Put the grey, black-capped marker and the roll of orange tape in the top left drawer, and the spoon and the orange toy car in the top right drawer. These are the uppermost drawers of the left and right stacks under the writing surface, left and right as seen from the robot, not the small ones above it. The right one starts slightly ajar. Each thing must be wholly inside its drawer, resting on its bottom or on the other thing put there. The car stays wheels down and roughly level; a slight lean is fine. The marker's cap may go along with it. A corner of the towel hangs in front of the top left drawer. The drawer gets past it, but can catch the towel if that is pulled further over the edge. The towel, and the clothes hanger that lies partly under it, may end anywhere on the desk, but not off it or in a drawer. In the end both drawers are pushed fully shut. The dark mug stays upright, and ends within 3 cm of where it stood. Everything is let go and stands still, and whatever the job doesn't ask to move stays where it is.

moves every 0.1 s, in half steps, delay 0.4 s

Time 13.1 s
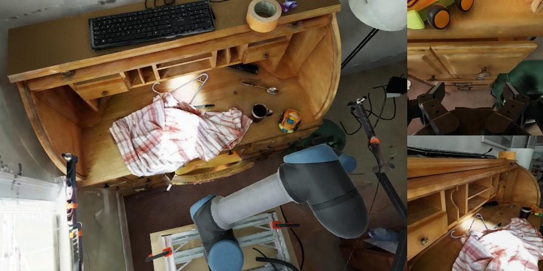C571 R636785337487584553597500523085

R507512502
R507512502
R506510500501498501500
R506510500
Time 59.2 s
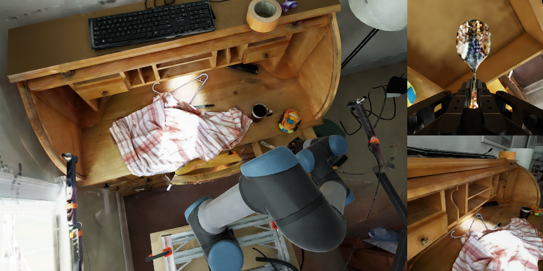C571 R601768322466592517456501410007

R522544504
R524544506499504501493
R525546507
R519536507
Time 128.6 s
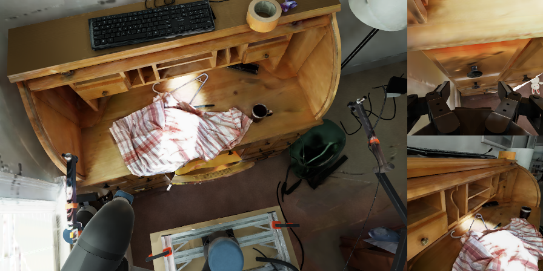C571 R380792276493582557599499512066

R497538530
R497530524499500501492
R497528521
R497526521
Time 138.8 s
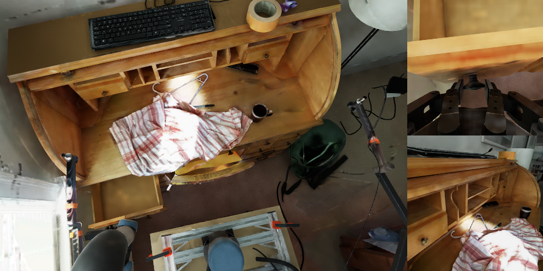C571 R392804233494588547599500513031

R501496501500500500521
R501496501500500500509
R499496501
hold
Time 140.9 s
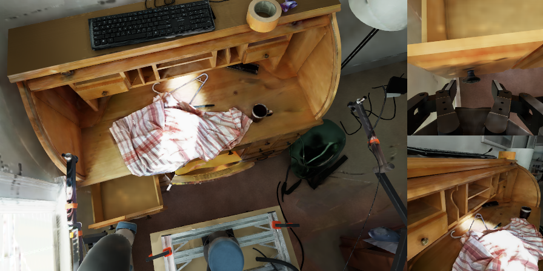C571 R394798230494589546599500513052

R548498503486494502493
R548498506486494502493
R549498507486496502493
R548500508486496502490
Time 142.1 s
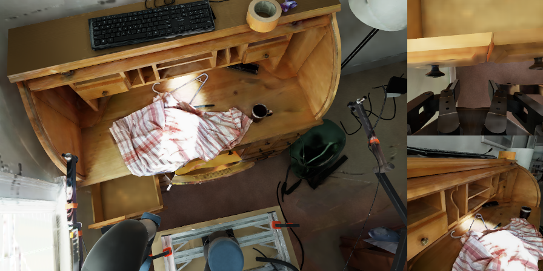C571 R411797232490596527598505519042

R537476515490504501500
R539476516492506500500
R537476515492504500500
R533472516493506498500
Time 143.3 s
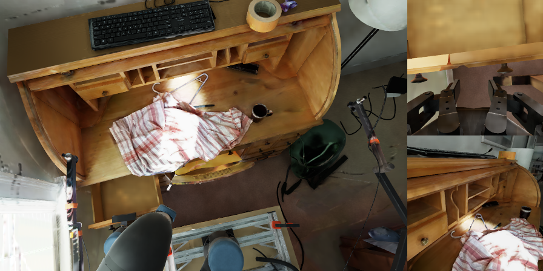C571 R423788238491598518599506513042

R524464518496510498489
R524464518497512497489
R524464518497512497490
R524464518497512497494
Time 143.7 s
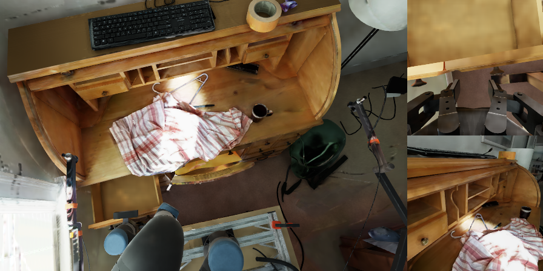C571 R426783241493598517599506509042

R526464520495512497500
R526464520495512497500
R524464518496510498500
R523466520496510498500
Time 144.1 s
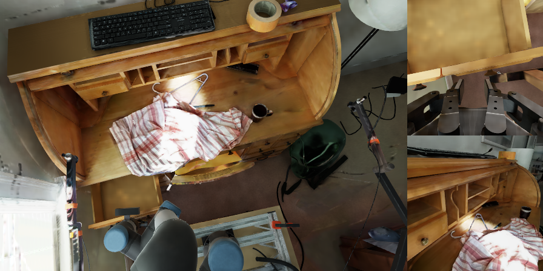C571 R428779243494598516600505505031

R524466521496510498500
R526468523496512498500
R526468523496512498500
R524468524496512498500
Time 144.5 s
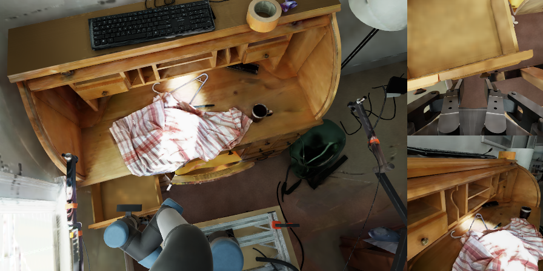C571 R431774246496599515600504500031

R524468524496512498500
R525468526496512498500
R520472522496510498500
R520472525497512500493
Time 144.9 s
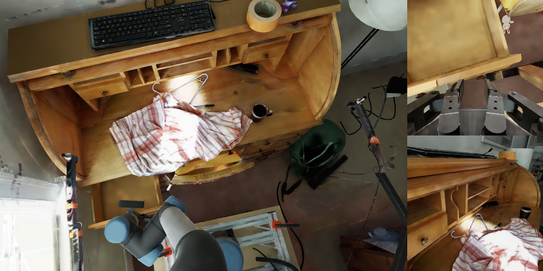C571 R434770248497599514600504496031

R520472525497512500493
R521472530497512500493
R522472531497512500490
R522472531497514500500
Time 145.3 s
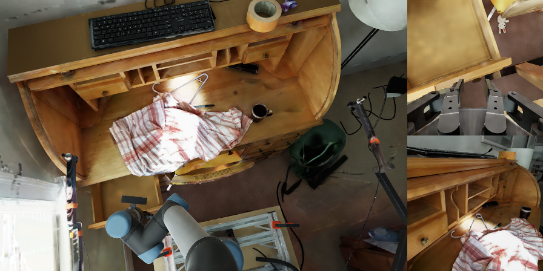C571 R437766251498599512600503491031

R522472531497514500500
R522472531496514498500
R518476527497512500500
R520478528496512501500
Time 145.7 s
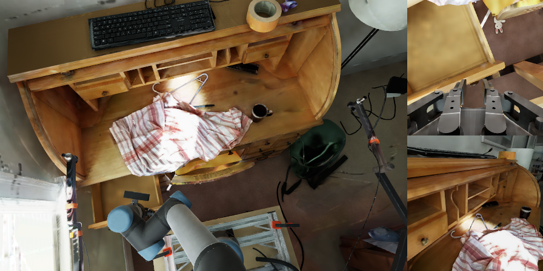C571 R439763255499599511599502485024

R519480531496512501500
R521480532496512501500
R521478535496512501500
R522478537496514501500
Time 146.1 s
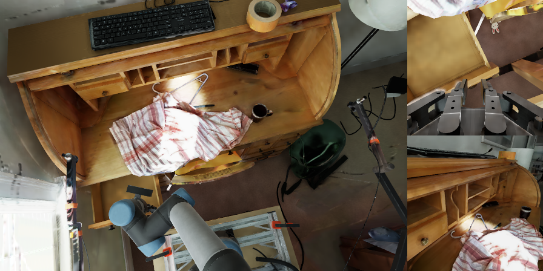C571 R442760258500599510598502481021

R522478537496514501500
R522478537496514501500
R519480531497512500500
R518482532497512500500
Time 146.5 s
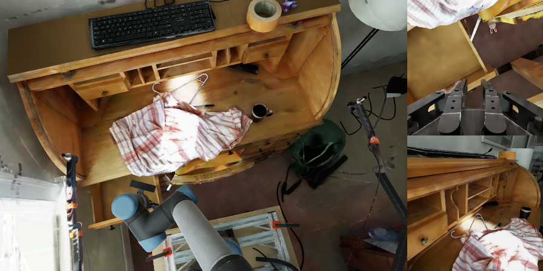C571 R445757263500600508597502475021

R519484534497512500500
R519484537496512501500
R520484538496514501500
R522484539497514503500
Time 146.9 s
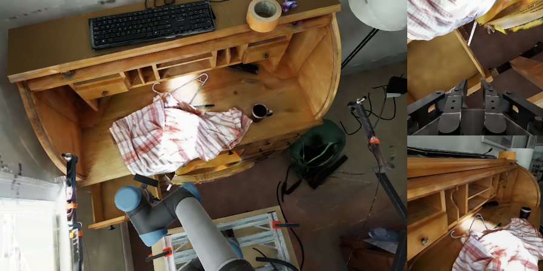C571 R447755266500600507595502470021

R520484541497514503500
R520484541497514503500
R519486537497514503500
R519488537496514501500
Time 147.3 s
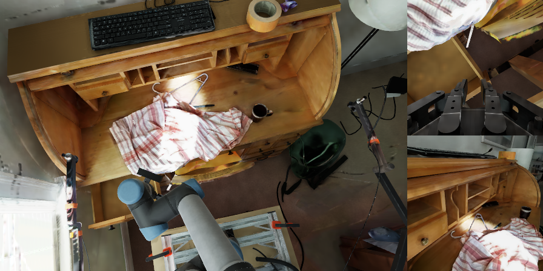C571 R450752271501600505594501465021

R518488538496514501500
R519490539496514501500
R520490541497514503500
R522492542497514503500
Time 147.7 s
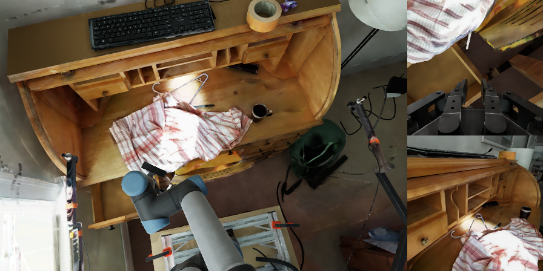C571 R452750276500600504591502459021

R522492542497514503500
R520492544496514501500
R519492542496514501500
R519494542496514501500
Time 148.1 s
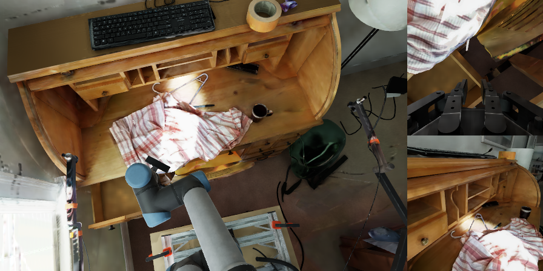C571 R454749280500600503589502455021

R520494541494514502500
R522494542496516504500
R522494542496516504500
R522496542497516503500
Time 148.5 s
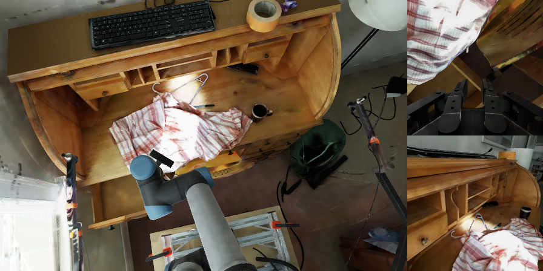C571 R457747286499600502586502449021

R520496544496516501500
R520496544496514501500
R519496542496514501500
R520496544494514502500
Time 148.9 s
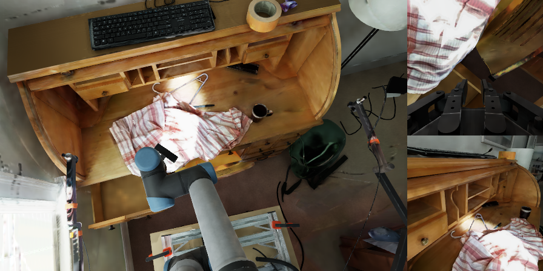C571 R460746291498600500583502444021

R522496542496514504500
R522498542496514504500
R522498542497514503500
R522498542497514503500
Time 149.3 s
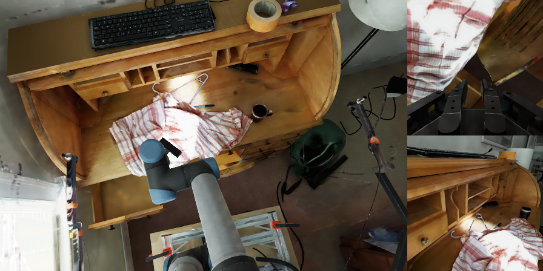C571 R462745296497600499579502439021

R520498544497514503500
R520498544496516501500
R520498544494514502500
R522500542494514502500
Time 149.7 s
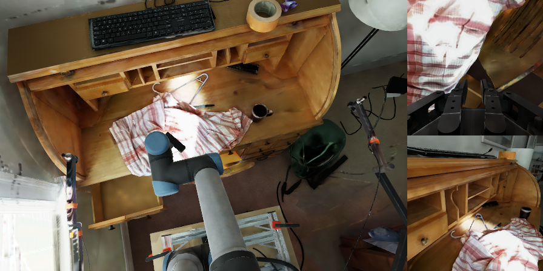C571 R465744301496600498576502435021

R522500542496514504500
R522502542496514504500
R522502542497514503500
R520502544497514503500
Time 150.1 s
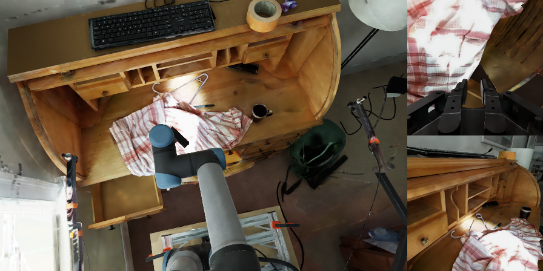C571 R468744307495600497571502430021

R520502544497514503500
R520502544497514503500
R522502542496514504500
R522504542496512504500
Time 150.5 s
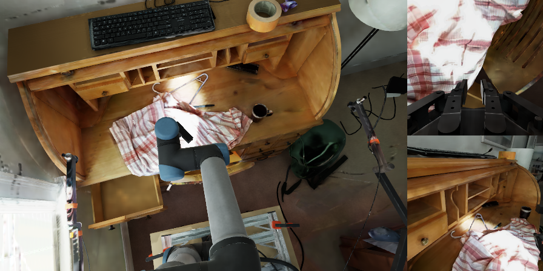C571 R470743311493600497568502427021

R522504542496512504500
R522506542496512504500
R522506542497512503500
R522506542497514503500
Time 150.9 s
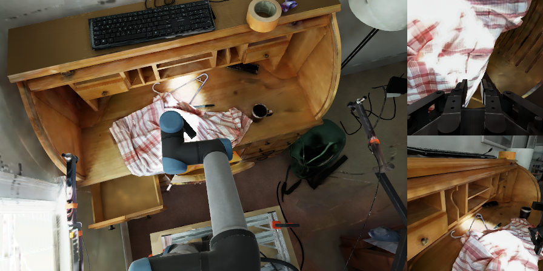C571 R473743317492600496563502422021

R522506542497514503500
R523506544497514503500
R522506542496512504500
R522508542496512504500
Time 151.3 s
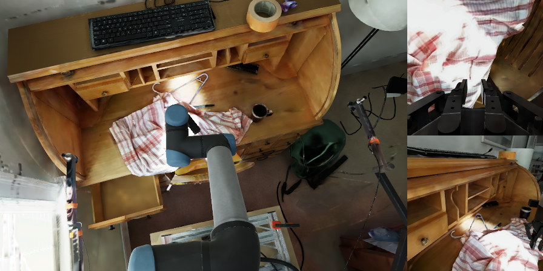C571 R476743322490599495559502419021

R522508542496512504500
R522508542496512504500
R522510542497512503500
R522510542497512503500
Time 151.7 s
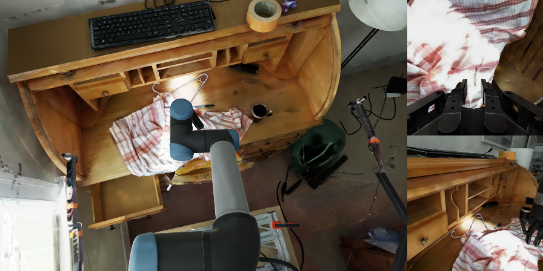C571 R478743327489599495555502417021

R522510542497512503500
R523510544498512504500
R522510542497512505500
R522510542497512505500
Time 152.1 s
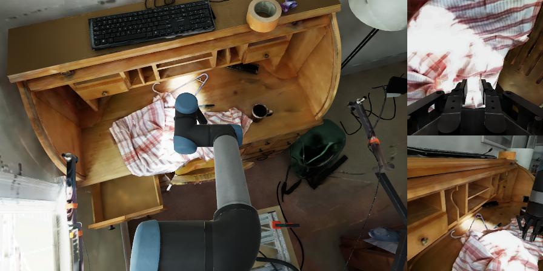C571 R481743333487599495551502414021

R523512541497512505500
R523512541497512503500
R523514541497512503500
R522514542497510503500
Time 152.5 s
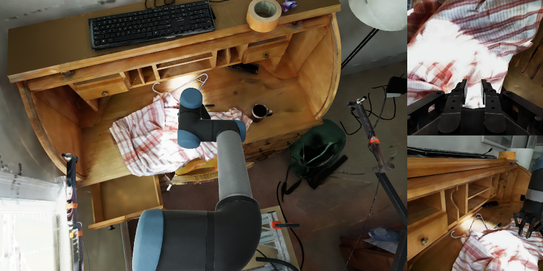C571 R484744338485599495547502411021

R522514542497510503500
R523514544497510505500
R522514542497510505500
R523514541497512505500
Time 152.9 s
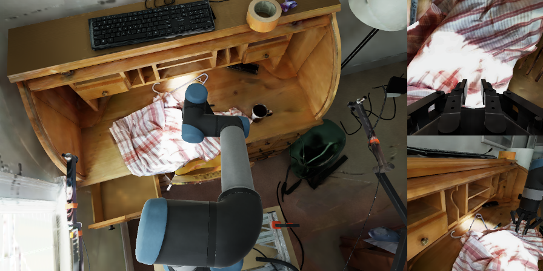C571 R487745343484599495542502409021

R523514541497512505500
R523514541498512504500
R523514544497512503500
R523514544497510503500
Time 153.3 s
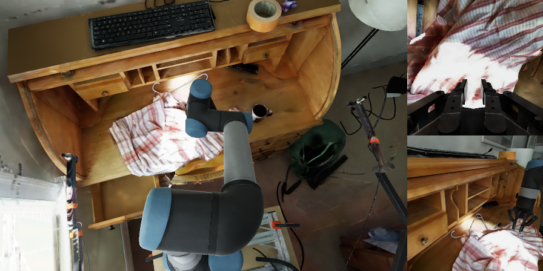C571 R489746348482598495539502408021

R523514544497510503500
R522514542497510505500
R523516541497510505500
R523516541497512505500
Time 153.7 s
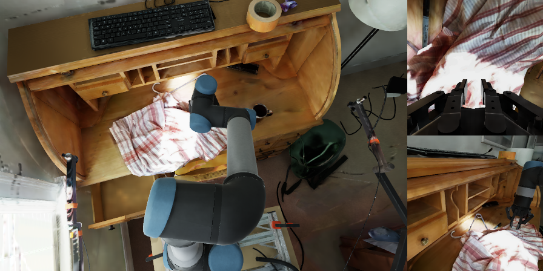C571 R492746353480598495534502406021

R523516541497512505500
R522516542498512504500
R522516542497512503500
R522516542497510503500
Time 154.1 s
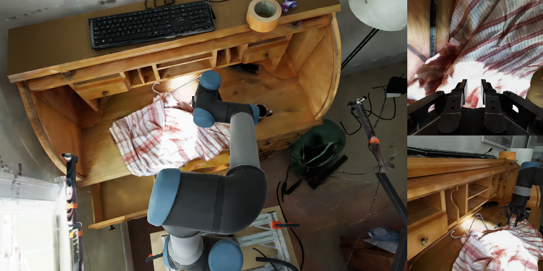C571 R495747358478598495530502405021

R522516542497510503500
R524516542497510505500
R523516541497510505500
R523516541497512505500
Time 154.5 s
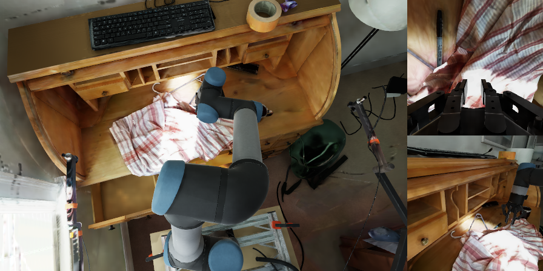C571 R498748363477597496526502404021

R523516541497512505500
R522516542498512504500
R522514542497510503500
R522514539497510503500
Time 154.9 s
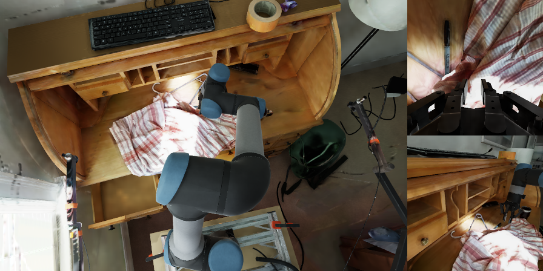C571 R501750368475597496522502402021

R519514537497510503500
R518514532497508503500
R515514529498508504500
R514514528498508504500
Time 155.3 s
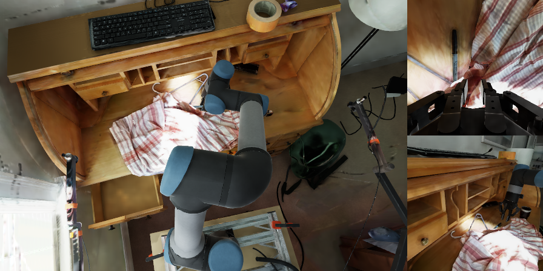C571 R504750374473596497517502402021

R513514523498506504500
R511512522497506503500
R509512519497506503500
R509512516497504503500
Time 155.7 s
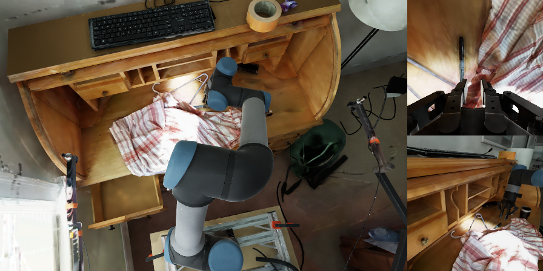C571 R506751377473596497514501401021

R508512515
R508512515499504501500
R506512513
R505510512
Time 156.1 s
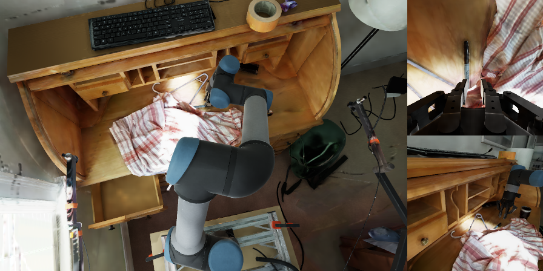C571 R507752380471596498512501401021

R505510512499504501500
R505510509
R504510507
R504510507
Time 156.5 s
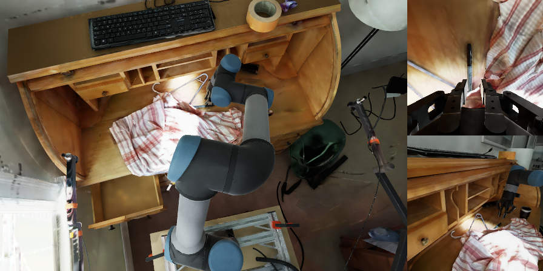C571 R508752382471596498510501401021

R504510507499504501500
R504510507
R504510507
R504510507
